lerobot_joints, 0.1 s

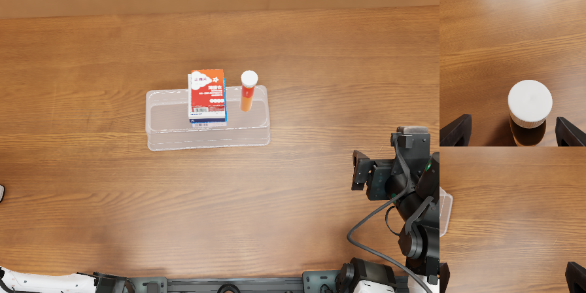R joints -15 40 45 -48 -12 -9, 235 -280 235, 76 0 -65, 0 -100 0, 93. L joints 77 116 75 -43 56 85, 221 585 98, 82 -13 -55, -19 -98 -4, 65. Camera 30 31 907, 33 -1 -94, -3 -100 0
{"right_j1.pos": -14.8, "right_j2.pos": 39.6, "right_j3.pos": 44.8, "right_j4.pos": -48.3, "right_j5.pos": -11.5, "right_j6.pos": -8.6, "right_grip.pos": 96, "left_j1.pos": 77.2, "left_j2.pos": 115.6, "left_j3.pos": 75.2, "left_j4.pos": -43.2, "left_j5.pos": 55.6, "left_j6.pos": 85.3, "left_grip.pos": 67}

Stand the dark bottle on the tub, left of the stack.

{"right_j1.pos": -14.8, "right_j2.pos": 39.6, "right_j3.pos": 44.8, "right_j4.pos": -48.3, "right_j5.pos": -11.5, "right_j6.pos": -8.6, "right_grip.pos": 97, "left_j1.pos": 75.1, "left_j2.pos": 116.9, "left_j3.pos": 71.8, "left_j4.pos": -39.0, "left_j5.pos": 55.1, "left_j6.pos": 81.9, "left_grip.pos": 67}
